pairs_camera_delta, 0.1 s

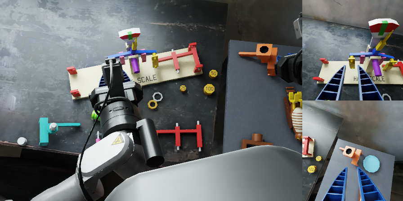R 328 -102 757, -3 -31 95, 98 -21 -3, 22. L -96 -69 790, -18 -67 72, 98 -20 6, 26. Camera 869, 0 -29 -96

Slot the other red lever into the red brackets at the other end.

R: position x=-3 y=+0 z=+2 rotation rx=+0.0 ry=-0.2 rz=-0.9 grip=-1 | L: position x=-2 y=-1 z=+0 rotation rx=+0.1 ry=-0.2 rz=+0.0 grip=-1
